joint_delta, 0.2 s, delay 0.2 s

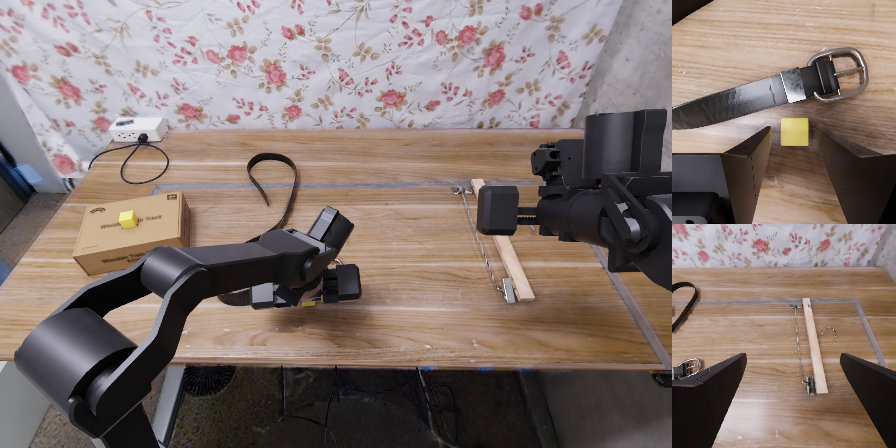R joints 2 66 64 -38 2 2, 342 -241 258, 77 0 -64, -1 -100 -2, 86. L joints -32 102 60 -29 -15 -36, 341 91 34, 40 6 -91, 11 -99 -1, 41. Camera -45 27 636, 68 1 -73, 1 -100 -1

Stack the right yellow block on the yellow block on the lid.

R500500500500500500501 L503519492523503502474
